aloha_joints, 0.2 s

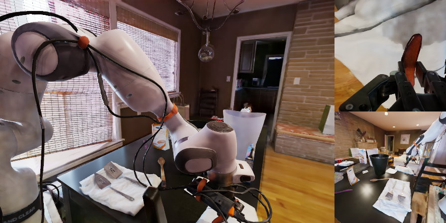R joints -61 32 20 -115 -3 155 -39, 496 -415 91, 22 -1 -98, 6 100 1, 24. Camera 19 -610 556, 69 69 -21, 71 -71 1
[-1.068, 0.553, 0.342, -2.014, -0.048, 2.707, -0.674, 0.27]

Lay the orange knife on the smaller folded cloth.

[-1.072, 0.604, 0.347, -1.964, -0.047, 2.731, -0.706, 0.00]
